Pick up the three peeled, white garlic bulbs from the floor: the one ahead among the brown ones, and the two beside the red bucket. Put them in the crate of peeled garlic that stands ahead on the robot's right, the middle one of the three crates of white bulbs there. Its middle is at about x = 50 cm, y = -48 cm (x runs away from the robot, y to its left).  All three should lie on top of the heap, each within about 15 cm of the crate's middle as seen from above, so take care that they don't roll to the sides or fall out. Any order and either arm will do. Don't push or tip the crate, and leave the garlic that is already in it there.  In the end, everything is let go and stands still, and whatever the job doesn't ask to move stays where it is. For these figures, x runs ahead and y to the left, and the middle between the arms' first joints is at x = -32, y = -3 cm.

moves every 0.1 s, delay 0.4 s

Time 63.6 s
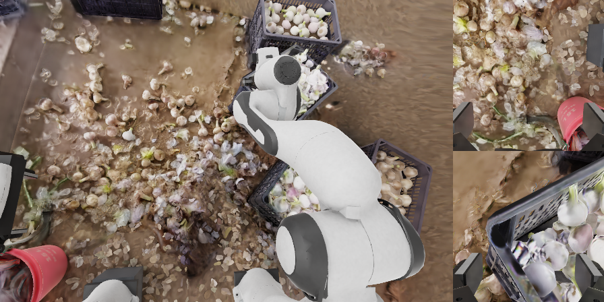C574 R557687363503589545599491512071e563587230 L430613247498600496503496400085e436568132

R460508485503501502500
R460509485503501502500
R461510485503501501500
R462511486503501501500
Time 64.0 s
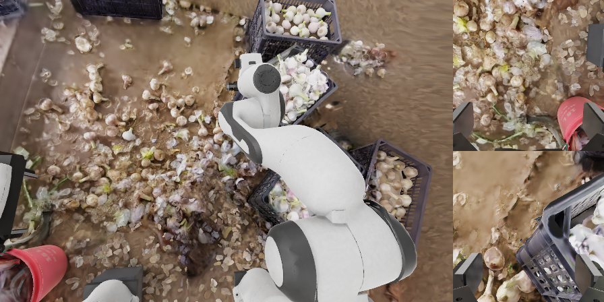C574 R544690359501589546599493512071e558585229 L430613247498600496503496400085e436568132

R462513486503501502500
R461515487503501502500
R462517488503501502500
R462520490503501502500
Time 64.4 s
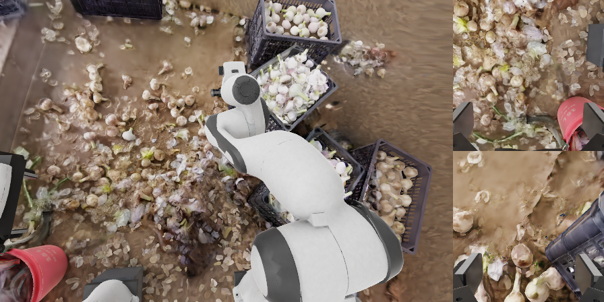C574 R530694354499588548599495511071e552585228 L430613247498600496503496400085e436568132

R462523492503501502500
R462526493503501502500
R462528494503501502500
R461528494504501502500
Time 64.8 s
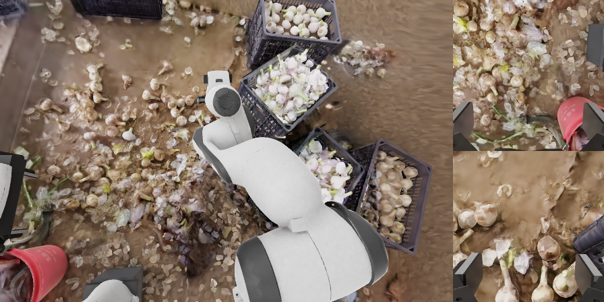C574 R518697348498587549600498509071e545585226 L430613247498600496503496400085e436568132

R461528494504500502500
R461527494504500502500
R461527494504500502500
R461526495504500502500
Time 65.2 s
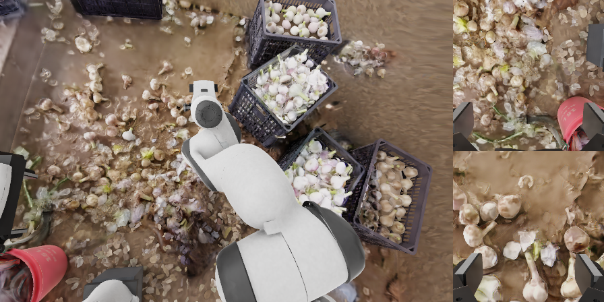C574 R506704343496587549600500508071e538588225 L430613247498600496503496400085e436568132

R460526496504501502500
R459526497504501502500
R458526498504501502500
R456526500505501502500
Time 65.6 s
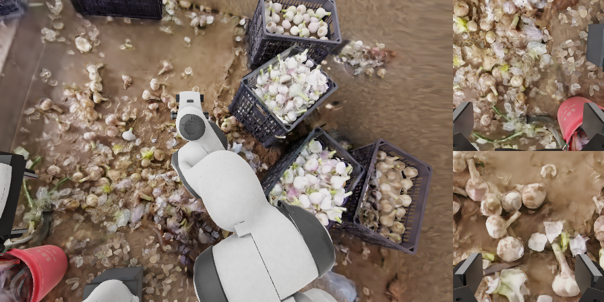C574 R494711337494586550600503507071e530592225 L430613247498600496503496400085e436568132

R456527501505501503500
R455527501505501503500
R454528501505501503500
R454527501505501503500
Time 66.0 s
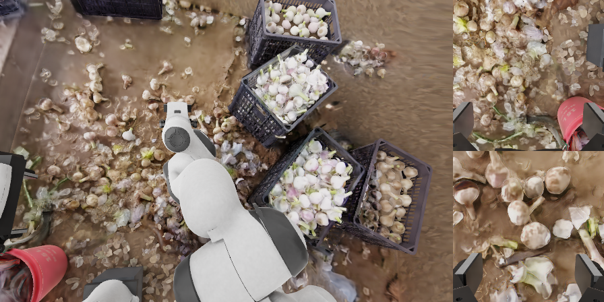C574 R483718331493586551600504506071e522597223 L430613247498600496503496400085e436568132

R453527501505501503500
R452527501505501504500
R452527501505501504500
R451526501505501504500
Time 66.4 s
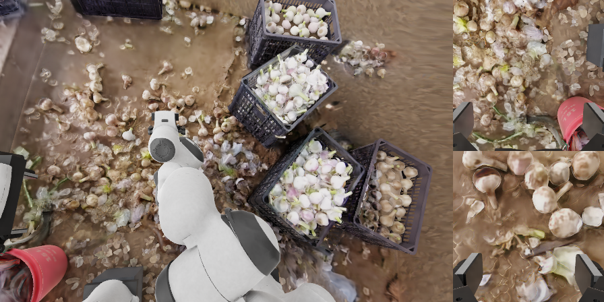C574 R472725327492585552600506506071e513603220 L430613247498600496503496400085e436568132

R451526500505501504500
R450526500505501503500
R450526500505501503500
R449526500505500502500
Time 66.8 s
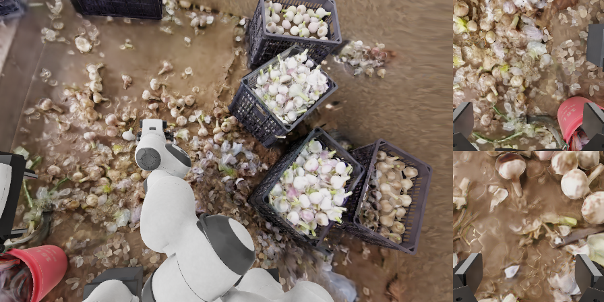C574 R460732323490584553600509505071e506610218 L430613247498600496503496400085e436568132

R448526500504500501500
R460520503504500501500
R462517504503500501500
R465515505503501501500
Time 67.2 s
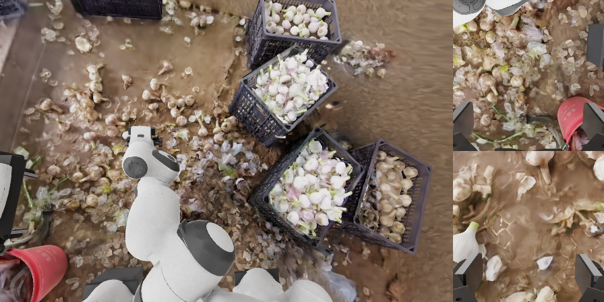C574 R450738319488583554599511504071e500617215 L430613247498600496503496400085e436568132

R466514505
R472512506
R472511505
R475511505
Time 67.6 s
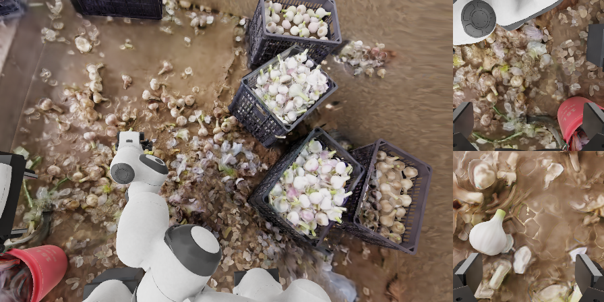C574 R438744317488582555599512505071e496626212 L430613247498600496503496400085e436568132

R476510505
R477510505
R478509504
R479509503
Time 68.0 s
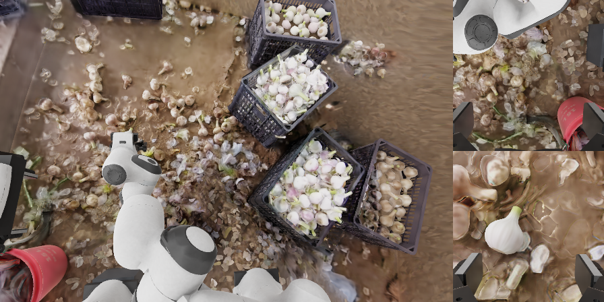C574 R432746316488582556599512504071e494630211 L430613247498600496503496400085e436568132

R479509503
R479509503
R482508503
R485507503
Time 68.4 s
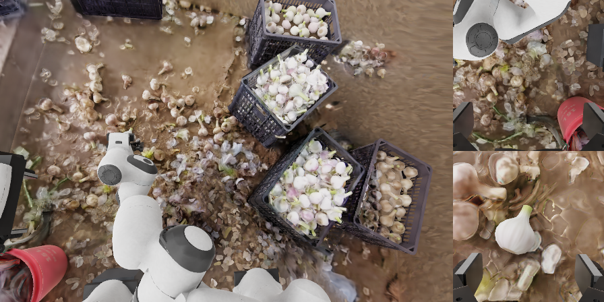C574 R429747316488582556599512504071e494633211 L430613247498600496503496400085e436568132

R488507503
R489506503
R489506503
R489505503
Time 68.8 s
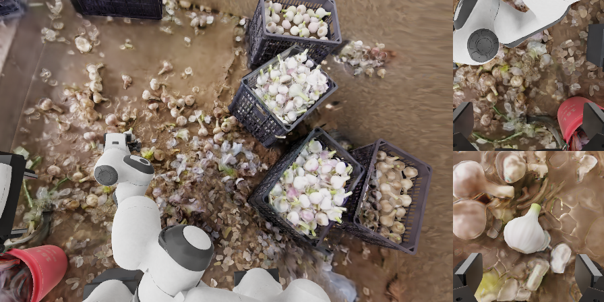C574 R426748316488582556599511504071e494635211 L430613247498600496503496400085e436568132

R489505503
R490503502
R493500502
R496498502
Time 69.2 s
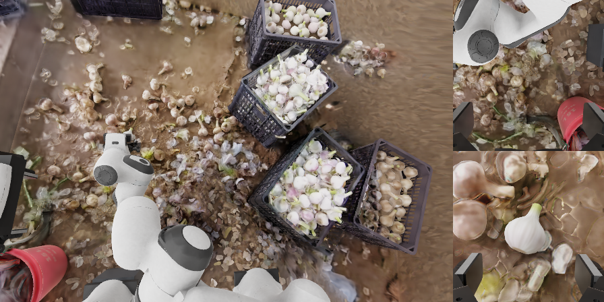C574 R426748317489582556599512503071e494637211 L430613247498600496503496400085e436568132

R500496502
R502496502
R503497501
R502499500
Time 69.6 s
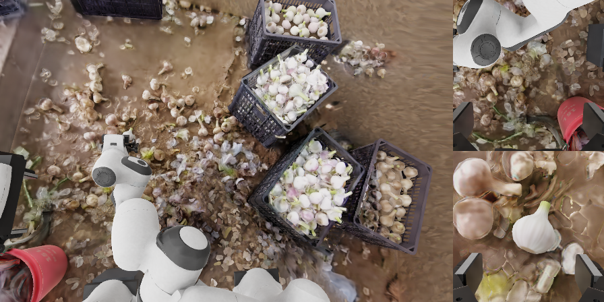C574 R423750317488581558599512504071e493640210 L430613247498600496503496400085e436568132

R502499499
R502499499
R502499499
R502499499
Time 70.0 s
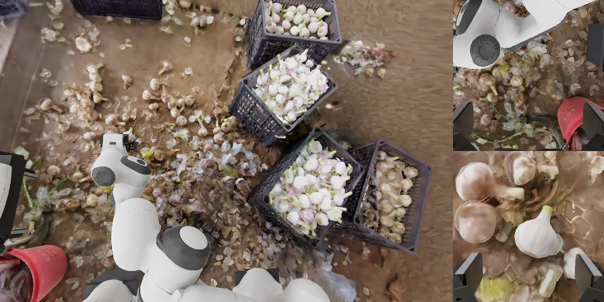C574 R423749318488580558599512504071e493641210 L430613247498600496503496400085e436568132

R501499498
R501499498
R501499497
R500499497
R501499498
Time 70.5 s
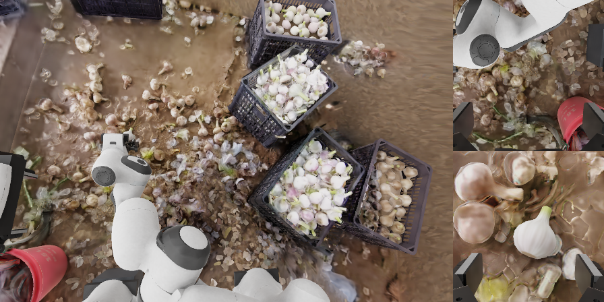C574 R423749318488580558599512504071e493641210 L430613247498600496503496400085e436568132

R502499498
R502500499
R502500499
hold
hold
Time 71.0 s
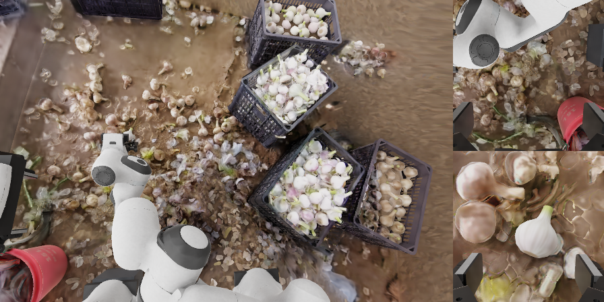C574 R423749317487581558599513504071e493640211 L430613247498600496503496400085e436568132

hold
hold
hold
R499509507
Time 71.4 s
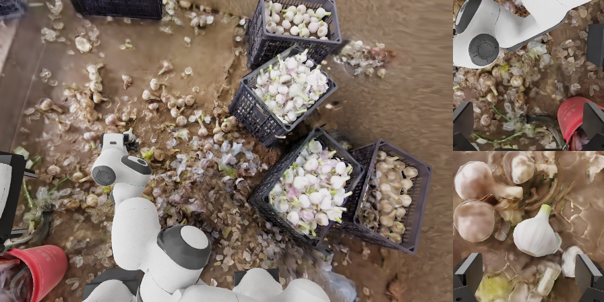C574 R423749317488581557599512504071e493640211 L430613247498600496503496400085e436568132

R498519514
R497526520
R494529524
R491530525
R490525520502498501500
R488523516502497501500
R487520513502497501500
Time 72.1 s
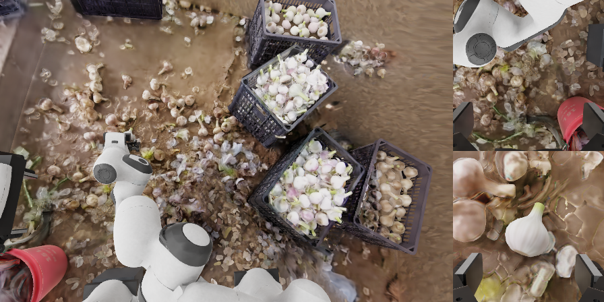C574 R425752319489582556599511502071e494642212 L430613247498600496503496400085e436568132

R488517511503498501500
R489516511503498502500
R490516510503498502500
R491517510502499501500
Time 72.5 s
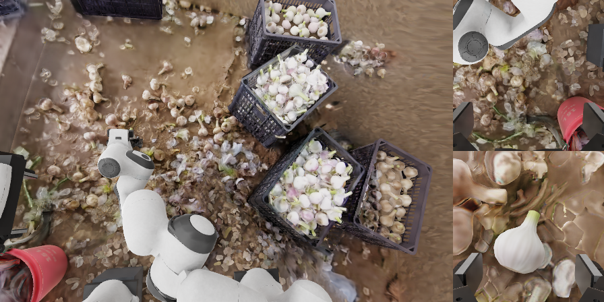C574 R425757323490582556599511502071e497649216 L430613247498600496503496400085e436568132

R491517510
R491515508
R490512506502498502500
R491511503502498502500
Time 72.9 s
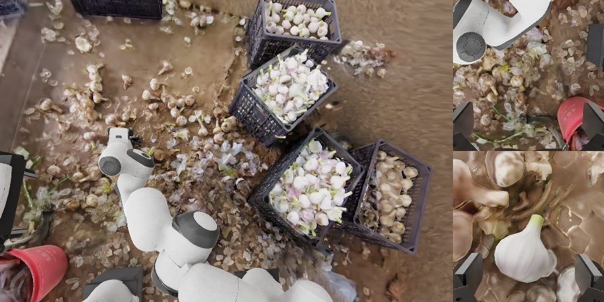C574 R425759326489582556599511503071e499654218 L430613247498600496503496400085e436568132

R492510501502498502500
R492509500502498501500
R493508500
R492506501502498501500
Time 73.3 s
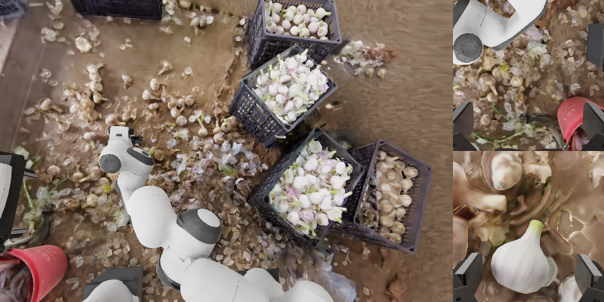C574 R424761328490582556599511503071e501659220 L430613247498600496503496400085e436568132

R490501501502498502500
R488495502503498502500
R487490502503499502500
R489489502
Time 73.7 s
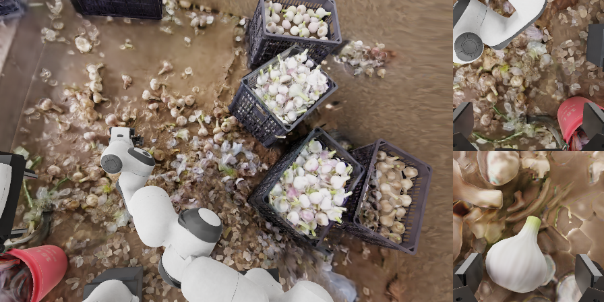C574 R425764327490583556599510503071e502661220 L430613247498600496503496400085e436568132

R494491502
R499496501
R502500500
R503502499
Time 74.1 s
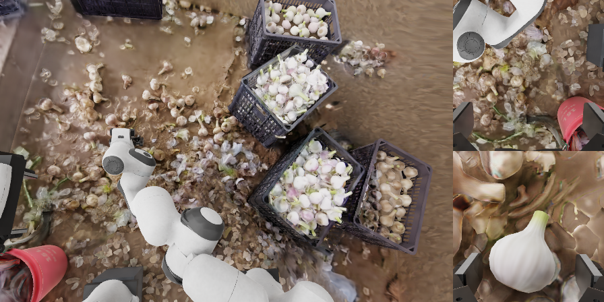C574 R423765328488582556599512505071e503664220 L430613247498600496503496400085e436568132

R503502498
R502501498
R501501498
R501500498
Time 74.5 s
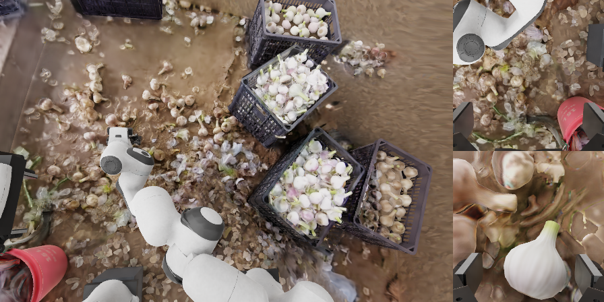C574 R422763328487581558599512505071e504665221 L430613247498600496503496400085e436568132

R501500498
R501500498
hold
hold
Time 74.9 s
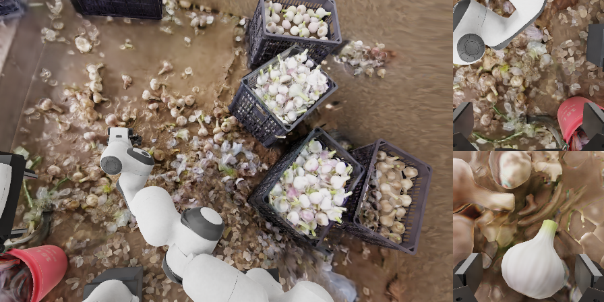C574 R422763328487581558599512504071e504665220 L430613247498600496503496400085e436568132

R501498500
R501498501
R500497501
R500497501
R499497500
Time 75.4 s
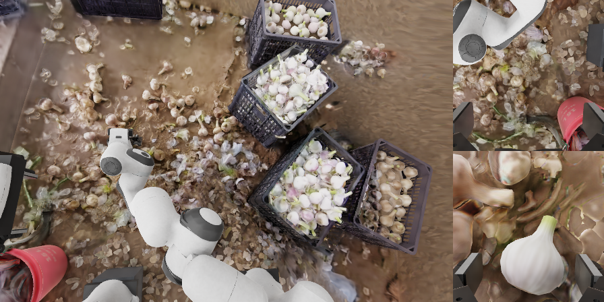C574 R422764328488581558599512504071e503665220 L430613247498600496503496400085e436568132

R499498500
hold
hold
hold
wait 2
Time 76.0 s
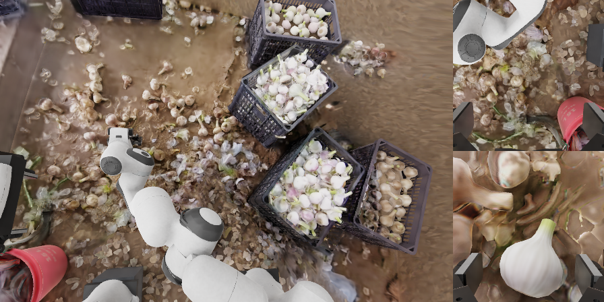C574 R422763328488581558599512504071e503664220 L430613247498600496503496400085e436568132

R500500499499500500460
R500500500499500501460
R500500500499500500460
R500500501499500500460
R501500501500500500460
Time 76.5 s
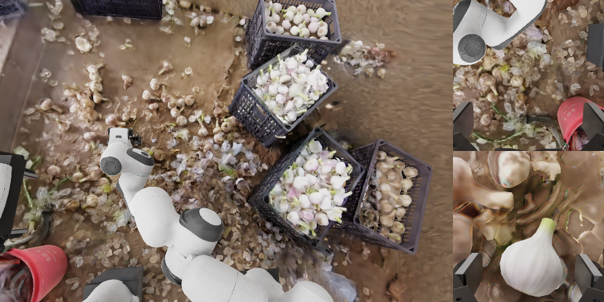C574 R422763328488581558599512504071e503664220 L430613247498600496503496400085e436568132

R501500502500500500460
R501500502500500500460
R501500502
hold
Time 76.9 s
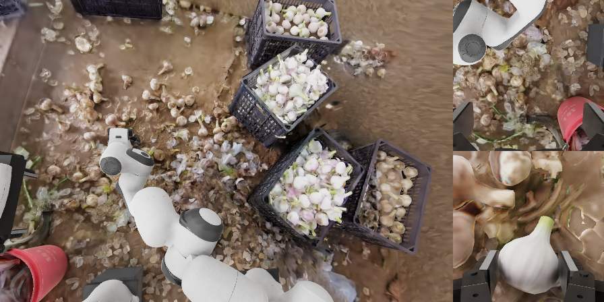C574 R422763327488581557599512504045e503664220 L430613247498600496503496400085e436568132

hold
hold
hold
hold
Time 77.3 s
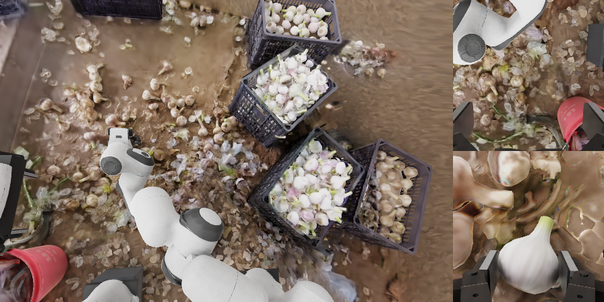C574 R422763328488581557599512504045e503663220 L430613247498600496503496400085e436568132

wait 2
R500488496
R501476492
R506463489
R512455486
R523453487
R532454488499500497490
R541458491498501497490
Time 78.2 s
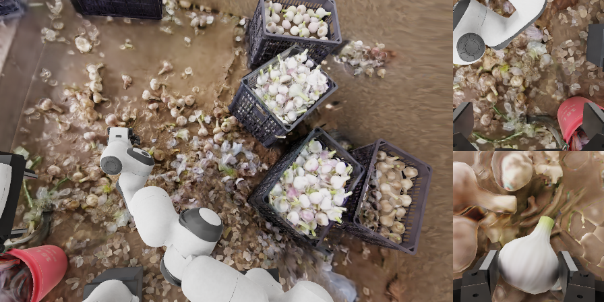C574 R422761328486580558599514504045e502660220 L430613247498600496503496400085e436568132

R546462494497503497490
R549466497496505497490
R550468499496506498490
R549469501496506498490
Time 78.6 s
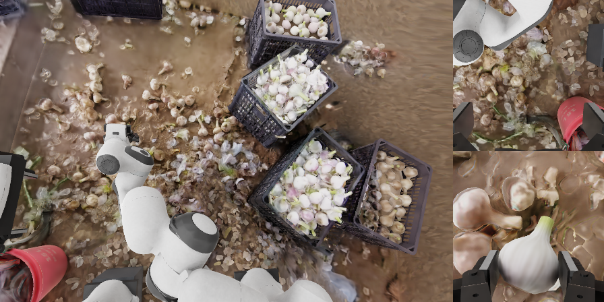C574 R424748327486580558599514504045e498644217 L430613247498600496503496400085e436568132

R550470504496506499490
R551472507496507499490
R551473509496507499490
R552474509497507499490
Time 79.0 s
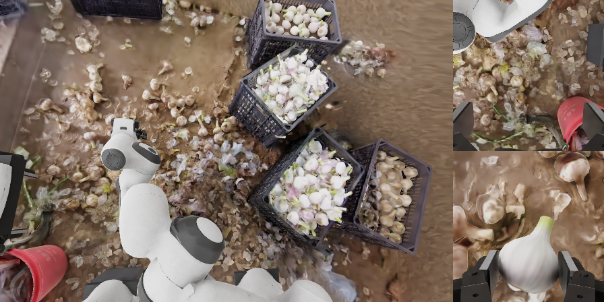C574 R436738328490582556599512499045e498629216 L430613247498600496503496400085e436568132

R551475509496507498490
R551475509496508498490
R551475509496508498490
R551474510496508498490
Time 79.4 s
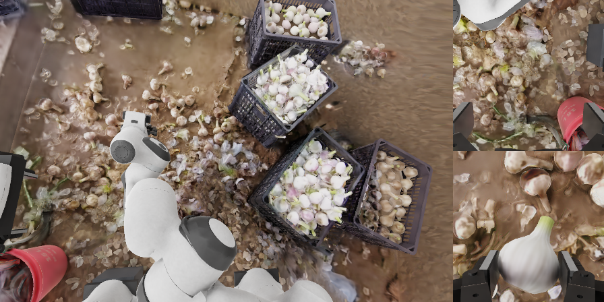C574 R448730330494584555599512492045e502618217 L430613247498600496503496400085e436568132

R552474510497508498490
R552474510497508498490
R553475510497508498490
R553475511497508498490
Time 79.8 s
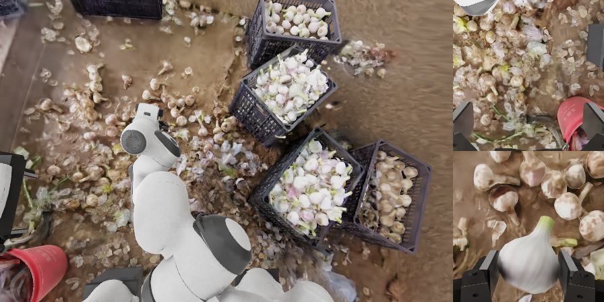C574 R461723334499585552598511484045e506610218 L430613247498600496503496400085e436568132

R554474511497508498490
R554474511498508498490
R554474511498509497490
R553474511498509497490
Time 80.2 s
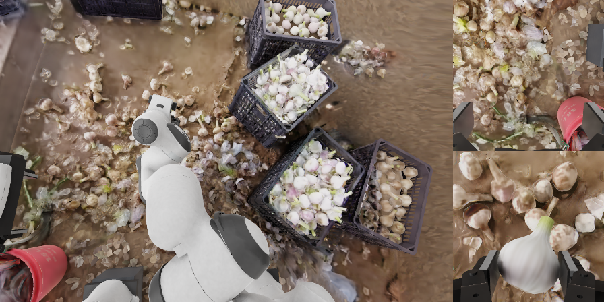C574 R473717337503587550597510477045e512604219 L430613247498600496503496400085e436568132

R553475511498509497490
R552475511498508498490
R553475511498508498490
R554475511498509498490
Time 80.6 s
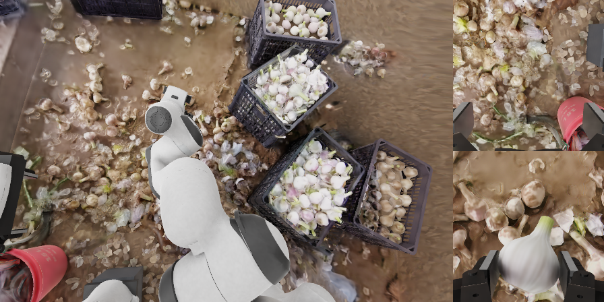C574 R486710341508588548595509469045e517598220 L430613247498600496503496400085e436568132

R554474511498509497490
R553475511498509497490
R552475511499509497490
R552476511499508498490
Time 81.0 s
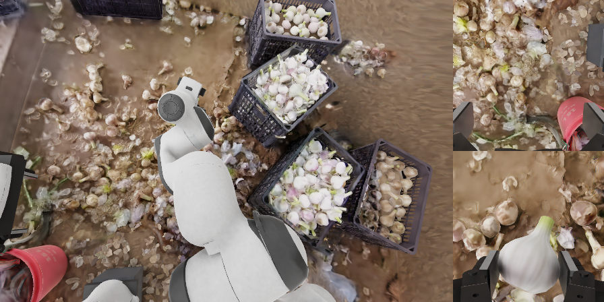C574 R499703345512588545592507462045e522594221 L430613247498600496503496400085e436568132

R552477512499508498490
R553478513499509497490
R553479513499509497490
R553479515499509497490
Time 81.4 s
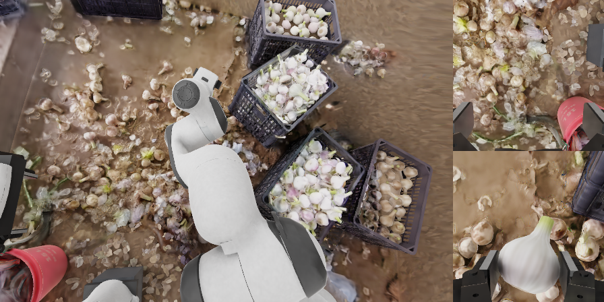C574 R512697348517589543589505455045e526590221 L430613247498600496503496400085e436568132

R552479516500509497490
R552480518500509497490
R553480518500509497490
R553482518500509496490
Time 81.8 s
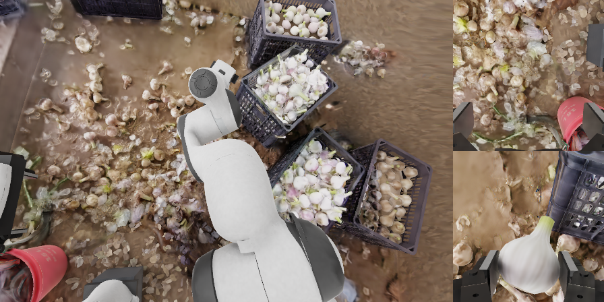C574 R526691351522589540585503448045e531588222 L430613247498600496503496400085e436568132

R553482519500509496490
R553483519500508496490
R553485520500508496490
R554487521500509496490
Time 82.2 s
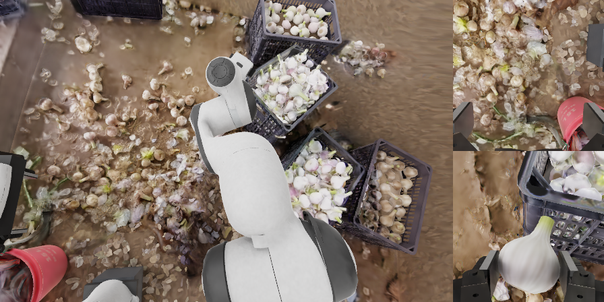C574 R539687354526589538581501441045e535587223 L430613247498600496503496400085e436568132

R554489522501509496490
R554491523501509495490
R554494524501509495490
R554496525501509494490
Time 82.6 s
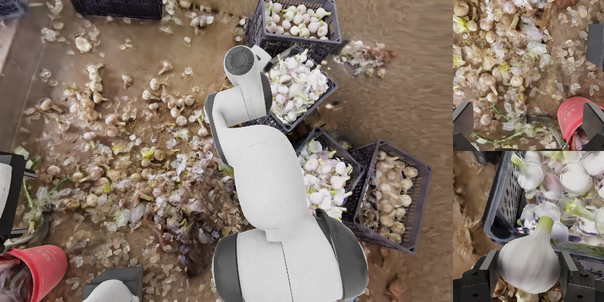C574 R553683357530589535576500435045e539587225 L430613247498600496503496400085e436568132

R554497526501509494490
R540499522501506495490
R537499521501506495490
R533498520501506496490
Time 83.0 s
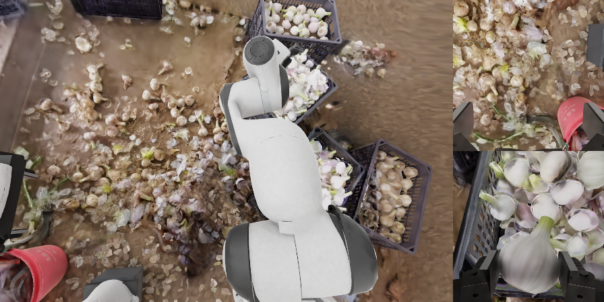C574 R567679360534588533571499429045e543588228 L430613247498600496503496400085e436568132

R532498519501506496490
R526498517501505497490
R525499515501505497490
R522500514501505497490
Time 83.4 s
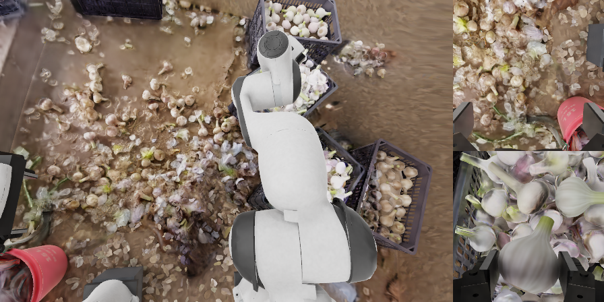C574 R578678364538587531567498426045e545591231 L430613247498600496503496400085e436568132

R521500514501504497490
R519500513501504497490
R519500513501504498490
R518500512501504498490
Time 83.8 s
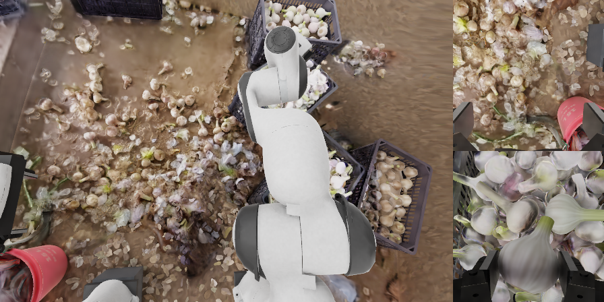C574 R585677366541586530564496423045e547593234 L430613247498600496503496400085e436568132

R518500512501504498490
R517500512501504498490
R514501511501504498490
R511501510501503498490
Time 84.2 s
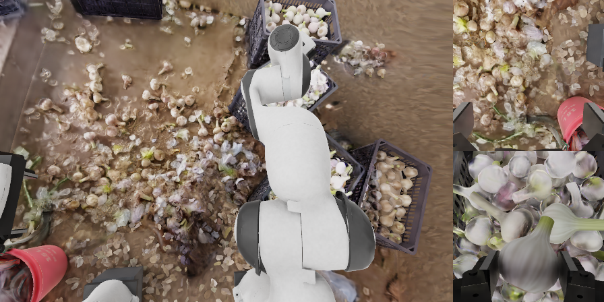C574 R589677367542586529563496422045e548595235 L430613247498600496503496400085e436568132

R509502509501503498490
R508501509501503499490
R508501509501503499490
R508501508501503499490
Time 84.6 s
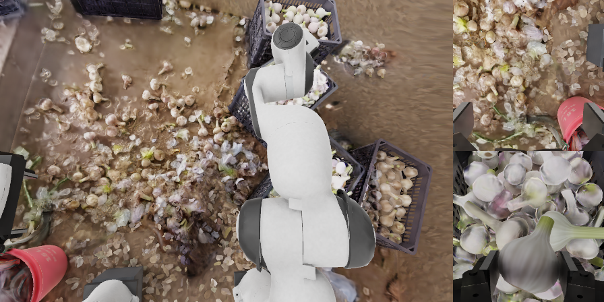C574 R591676368543586529562495421045e549595236 L430613247498600496503496400085e436568132

R506502508501503499490
R504502506
R501502504
hold
